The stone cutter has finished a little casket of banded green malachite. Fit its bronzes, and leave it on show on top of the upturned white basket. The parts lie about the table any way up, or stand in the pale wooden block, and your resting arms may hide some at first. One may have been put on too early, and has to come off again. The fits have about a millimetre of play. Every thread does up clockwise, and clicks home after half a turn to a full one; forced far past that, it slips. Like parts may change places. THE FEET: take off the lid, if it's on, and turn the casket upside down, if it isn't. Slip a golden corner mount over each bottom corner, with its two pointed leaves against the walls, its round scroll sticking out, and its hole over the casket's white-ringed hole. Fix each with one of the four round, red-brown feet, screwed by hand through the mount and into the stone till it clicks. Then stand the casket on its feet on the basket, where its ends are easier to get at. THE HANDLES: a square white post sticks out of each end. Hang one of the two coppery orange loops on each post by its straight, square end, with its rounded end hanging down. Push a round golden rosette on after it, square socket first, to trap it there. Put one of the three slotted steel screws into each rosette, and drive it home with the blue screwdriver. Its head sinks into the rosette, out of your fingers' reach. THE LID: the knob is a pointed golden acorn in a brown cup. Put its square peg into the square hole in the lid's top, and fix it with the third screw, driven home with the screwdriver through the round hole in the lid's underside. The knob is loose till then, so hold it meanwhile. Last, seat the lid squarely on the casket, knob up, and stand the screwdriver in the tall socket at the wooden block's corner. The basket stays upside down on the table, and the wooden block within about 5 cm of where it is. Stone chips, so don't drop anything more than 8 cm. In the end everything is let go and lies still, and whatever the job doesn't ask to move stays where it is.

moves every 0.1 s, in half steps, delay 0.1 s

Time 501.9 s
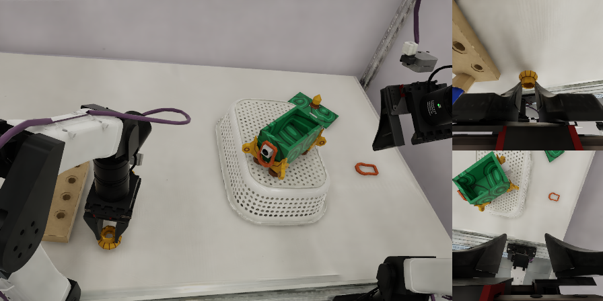C545 R602617382480582554594501533091 L481670351505599513599497488029

L646394600604526456490
L647392596606526454490
L648388592607526452490
L648372590612526447490
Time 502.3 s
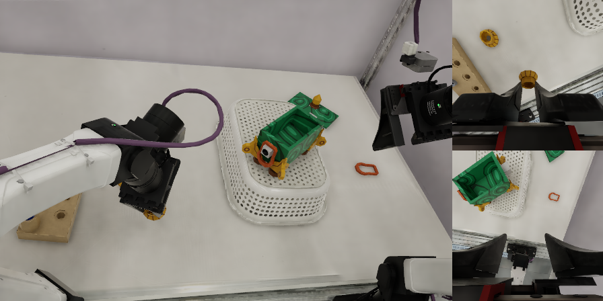C545 R602617382480582554594501533091 L501658361528581552594489467029

L652350589616526441490
L649332582621528438490
L646314573625530437490
L636328562619530440490
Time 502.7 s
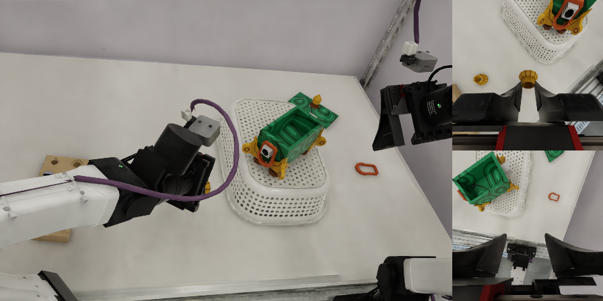C545 R602617382480582554594501533091 L517649368549549572586488450029

L632346551614530445490
L620394545590526457490
L611432544567524470490
L586448536546518477490
